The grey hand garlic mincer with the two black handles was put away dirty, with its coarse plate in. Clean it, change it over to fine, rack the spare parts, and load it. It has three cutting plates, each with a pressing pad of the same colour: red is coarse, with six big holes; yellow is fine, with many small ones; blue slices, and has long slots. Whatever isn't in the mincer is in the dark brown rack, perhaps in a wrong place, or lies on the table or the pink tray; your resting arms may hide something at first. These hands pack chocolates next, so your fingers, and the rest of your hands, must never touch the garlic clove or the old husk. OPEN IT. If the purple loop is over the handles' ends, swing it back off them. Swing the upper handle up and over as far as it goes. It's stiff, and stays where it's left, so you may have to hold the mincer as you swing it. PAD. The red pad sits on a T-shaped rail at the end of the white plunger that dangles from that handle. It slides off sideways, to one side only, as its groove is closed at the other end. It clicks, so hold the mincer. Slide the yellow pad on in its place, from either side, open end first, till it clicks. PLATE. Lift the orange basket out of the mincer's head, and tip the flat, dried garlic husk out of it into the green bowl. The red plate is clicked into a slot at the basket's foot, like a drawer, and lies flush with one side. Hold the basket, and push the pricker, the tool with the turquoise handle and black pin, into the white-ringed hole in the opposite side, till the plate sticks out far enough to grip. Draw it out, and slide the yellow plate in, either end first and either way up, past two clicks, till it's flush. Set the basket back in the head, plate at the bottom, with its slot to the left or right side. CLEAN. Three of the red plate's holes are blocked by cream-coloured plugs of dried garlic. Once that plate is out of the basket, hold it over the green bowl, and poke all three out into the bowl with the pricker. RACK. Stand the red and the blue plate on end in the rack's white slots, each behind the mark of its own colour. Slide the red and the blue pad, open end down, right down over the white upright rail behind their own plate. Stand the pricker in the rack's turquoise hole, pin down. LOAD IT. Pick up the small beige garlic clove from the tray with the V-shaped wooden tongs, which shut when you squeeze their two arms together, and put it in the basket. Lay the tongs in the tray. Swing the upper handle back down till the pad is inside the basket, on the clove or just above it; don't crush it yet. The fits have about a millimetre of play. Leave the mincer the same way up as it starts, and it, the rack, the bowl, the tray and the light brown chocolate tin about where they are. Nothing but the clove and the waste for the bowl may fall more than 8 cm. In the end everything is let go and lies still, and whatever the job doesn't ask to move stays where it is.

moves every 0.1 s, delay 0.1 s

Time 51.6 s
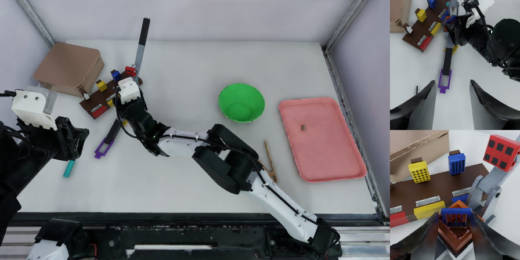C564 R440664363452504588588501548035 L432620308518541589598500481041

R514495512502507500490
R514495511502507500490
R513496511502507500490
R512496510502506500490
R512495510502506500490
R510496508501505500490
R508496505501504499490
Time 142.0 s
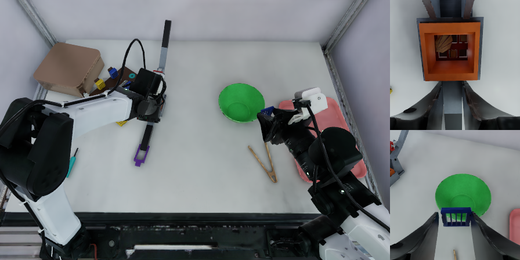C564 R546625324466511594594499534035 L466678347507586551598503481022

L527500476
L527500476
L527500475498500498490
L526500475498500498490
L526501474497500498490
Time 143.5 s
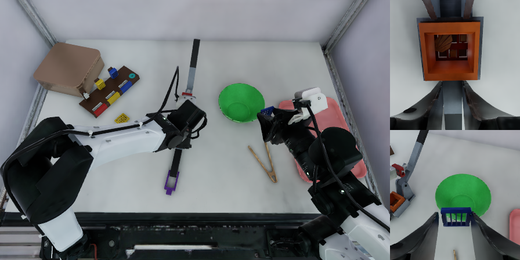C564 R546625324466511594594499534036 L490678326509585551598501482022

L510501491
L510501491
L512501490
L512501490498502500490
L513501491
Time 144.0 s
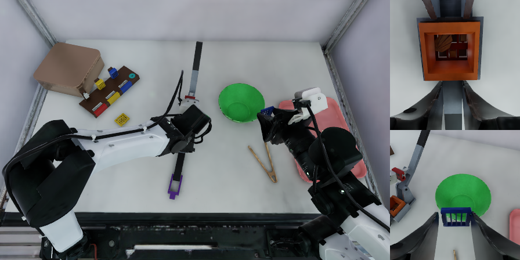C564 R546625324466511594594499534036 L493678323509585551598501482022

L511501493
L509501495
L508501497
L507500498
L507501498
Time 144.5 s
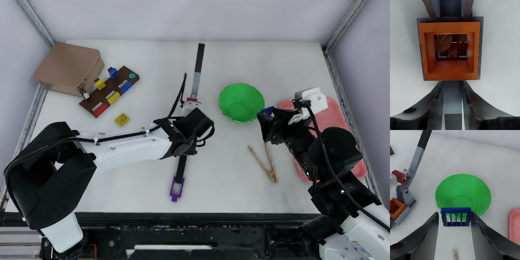C564 R546625324466511594594499534036 L494678321509585551598501482022

L507501498
L507501499
L505500500
L504500500
L503501500
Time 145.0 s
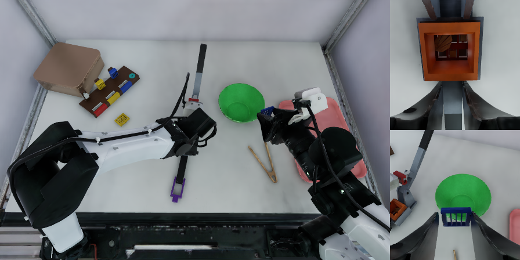C564 R546625324466511594594499534036 L495678321508586551598502482022

L503501501
L503500500
L502500500
hold
hold
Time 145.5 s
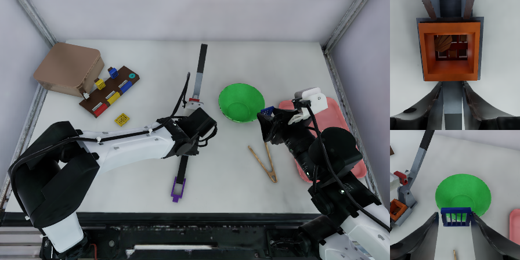C564 R546625324466511594594499534036 L495678321508586550598501482022

L501500500500500500514
L501500500500500500512
L501500501500500500511
L498497504
L497497506
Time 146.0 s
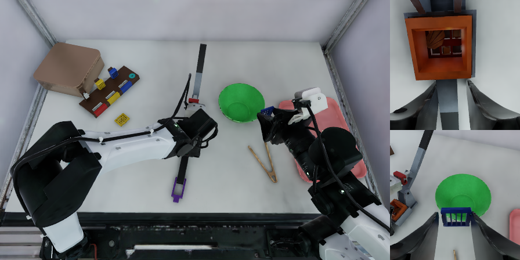C564 R546625324466511594594499534036 L497679319510587547598499480034

L497497505
L495497506502498501522
L495497507502498501522
L495497507502498501516
L495497506
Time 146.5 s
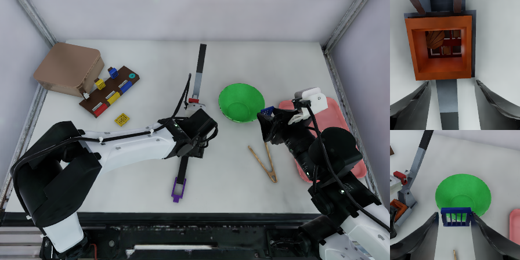C564 R546625324466511594594499534036 L497679319511587548598499480055

L495488499
L495478492
L493469488
L491460486502500501500
L487458494501501501500
L480462503499501503500
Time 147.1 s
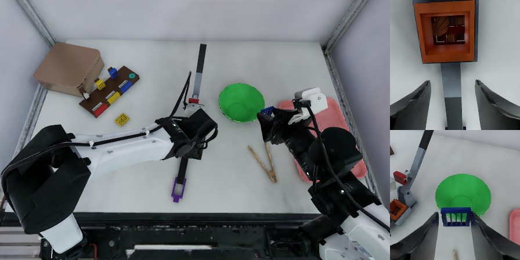C564 R546625324466511594594499534036 L495674316509588547598501479055

L469468512496503507500
L458471517493506511500
L448472520490509513500
L444473520487513514500
L453481513487513512500
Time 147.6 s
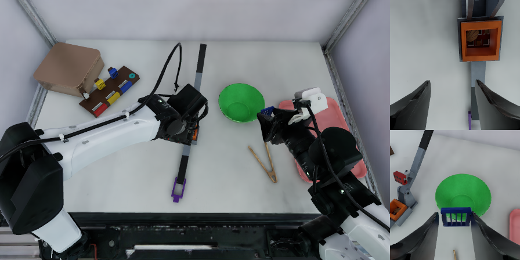C564 R546625324466511594594499534036 L485662324503590544597508476055

L463490505488513510500
L477501495489510508500
L486507491491508506500
L492506492493505503500
L495503495495504502500
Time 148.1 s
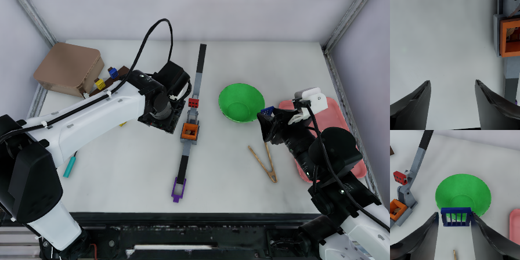C564 R546625324466511594594499534036 L474658328498593536593514467055

L479502505492506503500
L463502516488509505500
L455504519485510506500
L454506516484511506500
L471506502487511505500
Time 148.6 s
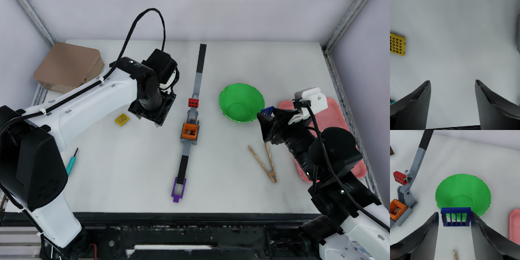C564 R546625324466511594594499534036 L464658335496596529591516462055

L485504494490510502500
L495502490493507501500
L498501492494505500500
L491503498493505500500
L484505504492506500500
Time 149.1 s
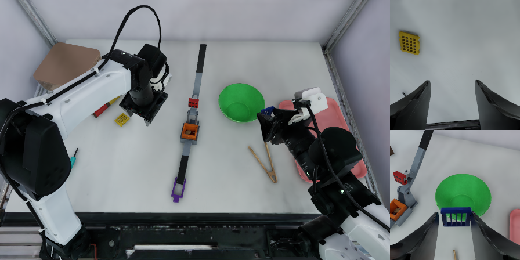C564 R546625324466511594594499534036 L459659336494597522587516453055

L465518514487510499500
L447529523482512499500
L442537524481514498500
L447540520481516497500
L470526505486514496500
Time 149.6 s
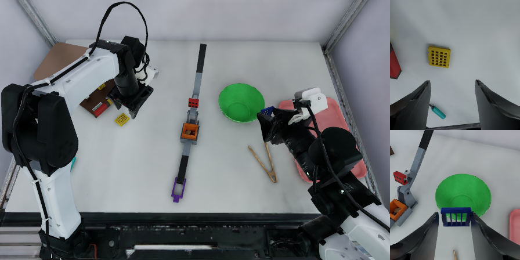C564 R546625324466511594594499534036 L443668347495599510584510446055

L490510498491512496500
L503499492494508496500
L505495493496505496500
L505497492496503496500
L504499491496503497500
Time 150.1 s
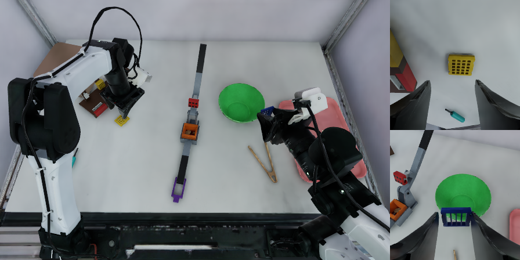C564 R546625324466511594594499534035 L437672349497600503578504438055

L503499492496502498500
L502499494497501499500
L501499496
hold
hold
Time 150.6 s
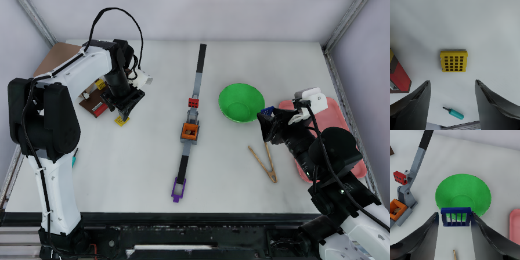C564 R546625324466511594594499534035 L437672347499600499577501437055

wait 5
L502507501502500499500
L503513501
L503516501502501499500
L503517500
L502516500
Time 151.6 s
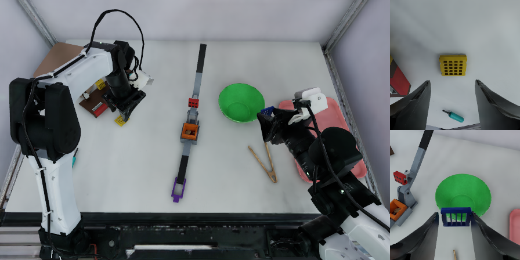C564 R546625324466511594594499534036 L438674347499600500577501436055

L501517500
L500518499
L500519498
L500519498
L500518497
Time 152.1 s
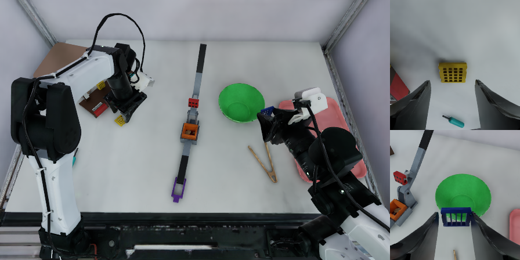C564 R546625324466511594594499534036 L438677348499600502577502436055

L499516497
L499514496
L499513496
L499512496
L499512496
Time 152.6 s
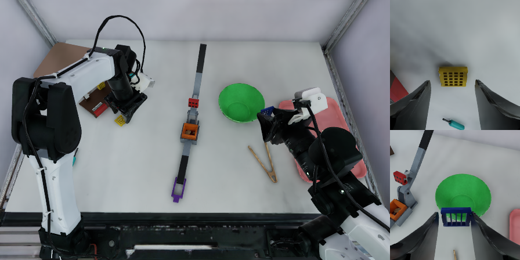C564 R546625324466511594594499534036 L439678348500600502577502436055

L499511496
L499507498
L500503500
hold
hold
